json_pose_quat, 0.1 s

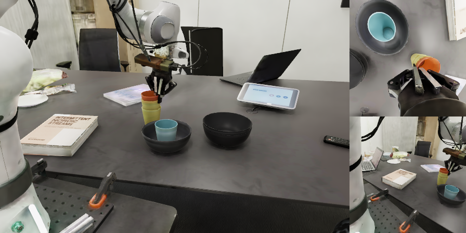R 634 -38 123, -1 13 -99, 13 98 13, 6. Camera -239 -417 459, 86 31 -40, 34 -94 0
{"arm": {"position": [0.634, -0.038, 0.123], "rotation": [0.011, -0.066, -0.996, -0.065], "gripper": 0.006}}

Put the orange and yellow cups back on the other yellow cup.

{"arm": {"position": [0.643, -0.038, 0.100], "rotation": [-0.002, -0.060, -0.996, -0.068], "gripper": 0.000}}
